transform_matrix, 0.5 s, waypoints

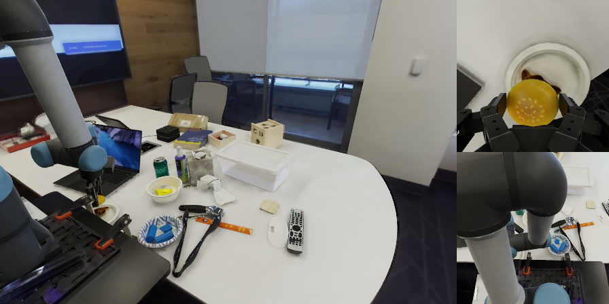R 294 202 80, -9 7 -99, -65 -76 0, 67. Camera -52 -639 641, 75 48 -45, 52 -85 -4
matrix: 0.758 -0.647 -0.086 0.294 -0.643 -0.762 0.071 0.202 -0.111 0.002 -0.994 0.080; gripper: 0.067

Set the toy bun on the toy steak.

matrix: 0.762 -0.642 -0.088 0.289 -0.638 -0.767 0.068 0.202 -0.111 0.005 -0.994 0.068; gripper: 0.027
